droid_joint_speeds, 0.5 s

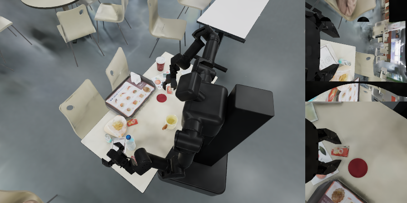R joints -19 -106 59 -145 1 28 48, 221 -355 14, 0 0 -100, 95 31 0, 70. L joints 0 10 22 -133 -27 68 -63, 480 336 114, 78 -24 -59, -27 -96 2, 108. Camera 92 585 1312, 15 -50 -85, -96 -29 0

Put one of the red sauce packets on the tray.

[0.01, 0.01, 0.01, 0.00, 0.00, 0.02, -0.02, 0.55, 0.00, 0.00, 0.00, 0.00, 0.00, 0.00, 0.00, 0.00]
